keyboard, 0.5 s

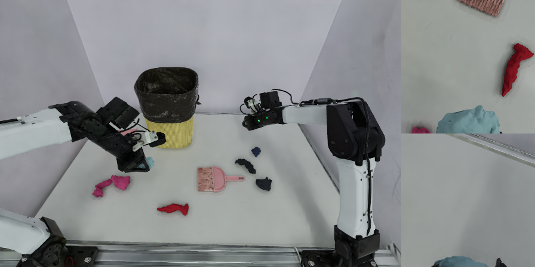R 235 547 718, -29 68 67, 91 -3 42, 38. L -168 470 394, 39 90 21, 41 4 -91, 38. Camera 655, 1 65 76, 100 -2 0

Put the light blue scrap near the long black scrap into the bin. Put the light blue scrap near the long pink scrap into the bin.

R> a11 r6 s1 i1 q1 x7 L> d1 r18 w13 i2 q2 l3 x6
